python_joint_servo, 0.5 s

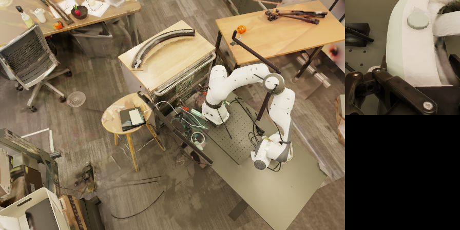R joints 45 -58 124 -119 92 84 20, -102 500 64, -77 -10 -63, -12 99 -1, 82. Camera 778 449 1584, -30 -35 -89, -76 65 0
arm.servo_j([0.780, -1.013, 2.158, -2.072, 1.606, 1.464, 0.349])
arm.gripper.move(0.082)

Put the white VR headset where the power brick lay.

arm.servo_j([0.757, -1.044, 2.169, -2.037, 1.616, 1.457, 0.341])
arm.gripper.move(0.042)
